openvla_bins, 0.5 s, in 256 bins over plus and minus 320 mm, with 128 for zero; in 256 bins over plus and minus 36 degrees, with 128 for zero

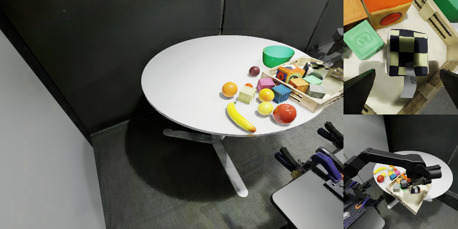R 693 -238 715, -19 48 86, 29 -81 52, 85. Camera 527, -10 -70 -70

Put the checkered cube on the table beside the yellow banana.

123 139 148 130 127 129 253
